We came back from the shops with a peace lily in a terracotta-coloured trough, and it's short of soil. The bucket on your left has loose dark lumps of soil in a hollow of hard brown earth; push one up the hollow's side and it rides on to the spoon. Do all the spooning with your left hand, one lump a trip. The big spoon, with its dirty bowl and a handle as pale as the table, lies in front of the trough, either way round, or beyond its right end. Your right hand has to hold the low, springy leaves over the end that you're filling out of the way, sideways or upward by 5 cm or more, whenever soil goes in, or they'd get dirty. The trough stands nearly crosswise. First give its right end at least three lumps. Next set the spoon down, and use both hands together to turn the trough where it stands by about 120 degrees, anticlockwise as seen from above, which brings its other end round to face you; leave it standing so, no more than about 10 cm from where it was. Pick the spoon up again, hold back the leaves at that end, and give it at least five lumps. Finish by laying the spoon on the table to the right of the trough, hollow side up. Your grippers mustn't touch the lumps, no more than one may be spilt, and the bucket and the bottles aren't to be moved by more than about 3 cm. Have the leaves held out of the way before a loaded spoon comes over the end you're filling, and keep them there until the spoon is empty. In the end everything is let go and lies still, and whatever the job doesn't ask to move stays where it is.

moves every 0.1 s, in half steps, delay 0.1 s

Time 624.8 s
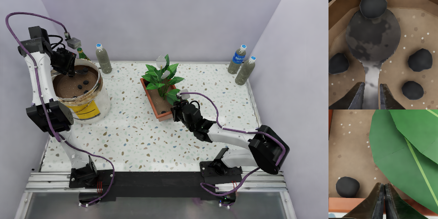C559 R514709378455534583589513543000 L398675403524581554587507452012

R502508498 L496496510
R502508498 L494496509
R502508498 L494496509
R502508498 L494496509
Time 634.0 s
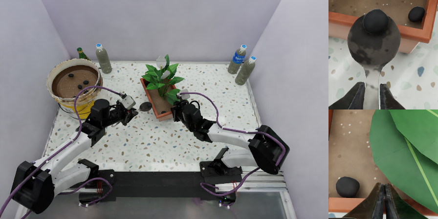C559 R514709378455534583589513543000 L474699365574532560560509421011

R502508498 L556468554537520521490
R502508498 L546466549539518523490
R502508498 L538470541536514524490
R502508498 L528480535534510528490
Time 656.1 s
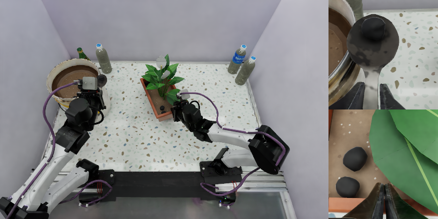C559 R514709378455534583589513543000 L437664369501509600600503498011

R502508498 L583536465500560510490
R502508498 L582538469500560510490
R502508498 L582542473500562510490
R502508498 L581544477502564511490
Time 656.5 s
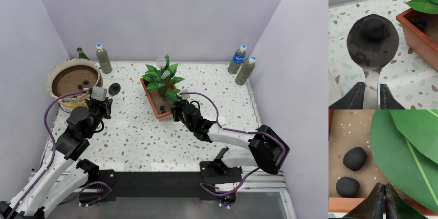C559 R514709378455534583589513543000 L448671363527512596596506472011

R502508498 L576542481505564509490
R502508498 L576534483507564505490
R502508498 L579526487509566506490
R502508498 L585522492511568506490
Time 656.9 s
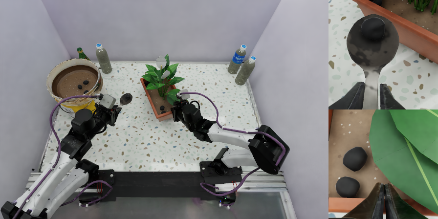C559 R514709378455534583589513543000 L456682360550518585585507448011

R502508498 L588526507512564510490
R502508498 L591530515514562513490
R502508498 L574514517516548511490
R502508498 L571502526520542514490
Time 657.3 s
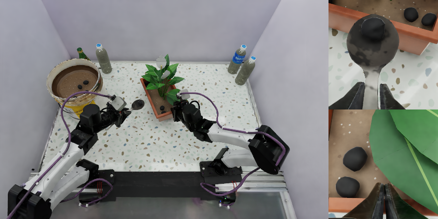C559 R514709378455534583589513543000 L467692362568525568569509428011

R502508498 L568490532524534514490
R502508498 L565478537526530513490
R502508498 L560472541531526520490
R502508498 L550460539537524521490
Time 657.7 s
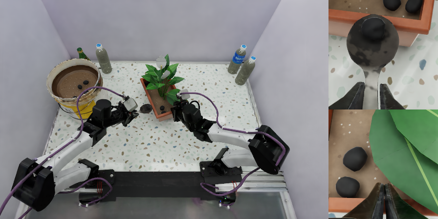C559 R514709378455534583589513543000 L474700365574534558557514419011

R502508498 L541456533537520521490
R502508498 L535464530534516524490
R502508498 L526472527532512526490
R502508498 L524478524530512527490
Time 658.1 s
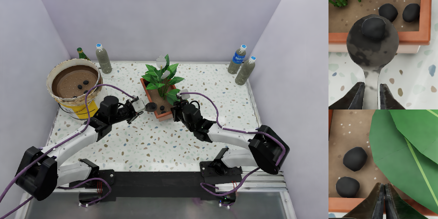C559 R514709378455534583589513543000 L480700367576536554546529416011

R502508498 L515482519523508520490
R502508498 L513486518523508522490
R502508498 L513486516524510524490
R502508498 L518484515526512525490
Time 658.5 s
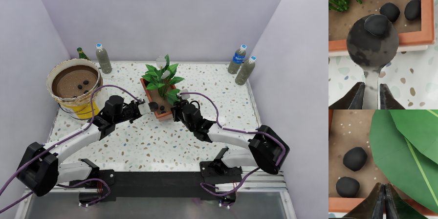C559 R514709378455534583589513543000 L482701368574541554538541417011

R502508498 L516480515532516528490
R502508498 L510478514537518531490
R502508498 L506480513541520533490
R502508498 L506482511543522536490
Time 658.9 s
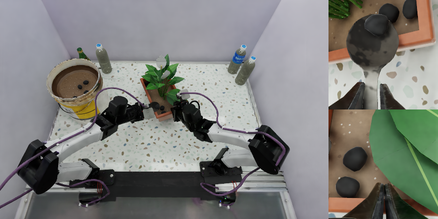C559 R514709378455534583589513543000 L484701368573543554526556421011

R502508498 L504484511544522538490
R502508498 L503486509544522538490
R502508498 L501488508544522538490
R502508498 L499492506544522538490
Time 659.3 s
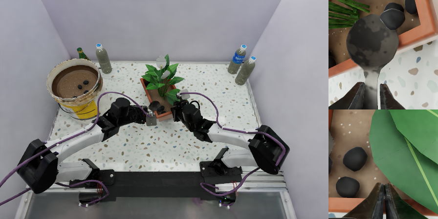C559 R514709378455534583589513543000 L485700369571544555508572431011

R502508498 L499494504544524538490
R502508498 L500498500544524538490
R502508498 L498498500544524538490
R502508498 L496500501544522540490
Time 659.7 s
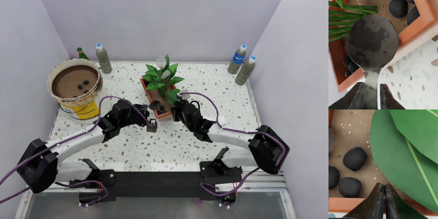C559 R514709378455534583589513543000 L485699369570545555488584447011

R502508498 L494500501542520538490
R502508498 L494502501539520535490
R502508498 L494502501528514527490
R502508498 L494502501517508517490
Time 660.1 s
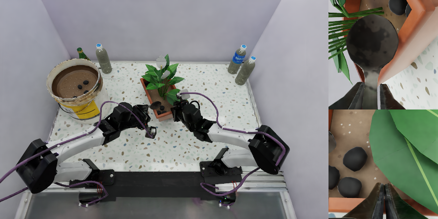C559 R514709378455534583589513543000 L486699368570545556470589465011

R502508498 L493502503510504512490
R502508498 L496504499505502507490
R502508498 L496504499503502505490
R502508498 L498504500
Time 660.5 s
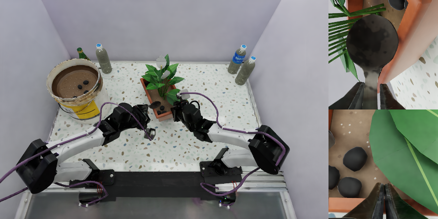C559 R514709378455534583589513543000 L485699369569545557465589471011

R502508498 L498504500
R502508498 L498504500
R502508498 L498504500
R502508498 L498504498
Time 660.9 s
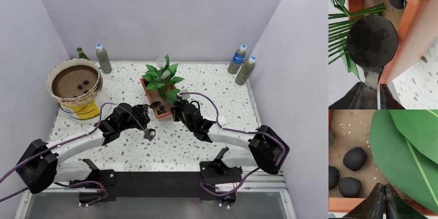C559 R514709378455534583589513543000 L485699369569545557464589472011

R502508498 L498504500
R502508498 L498504500
R502508498
R502508498
R502508498
R502508498
R502508498
R502508498
R502508498
R502508498
R502508498 L484490487492494488490
R502508498 L470478477484488477490
R502508498 L455466464475480467490
R502508498 L452454459473478459490
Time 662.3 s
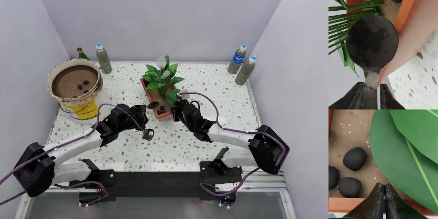C559 R514709378455534583589513543000 L482698367568545558469589468011

R502508498 L455448456473474457490
R502508498 L451452453471470456490
R502508498 L449458455469468458490
R502508498 L444462458468464460490
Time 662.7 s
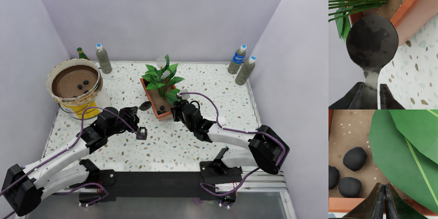C559 R514709378455534583589513543000 L474690361568538562490589456011

R502508498 L444458470468462462490
R502508498 L445448480470458462490
R502508498 L448426497474456463490
R502508498 L449404512478454462490
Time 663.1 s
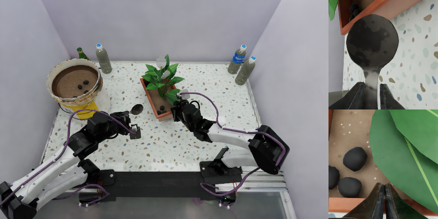C559 R514709378455534583589513543000 L465688355562540567511581442011

R502508498 L453388526482454460490
R502508498 L455388535482452460490
R502508498 L459392540480454462490
R502508498 L460400542480456464490
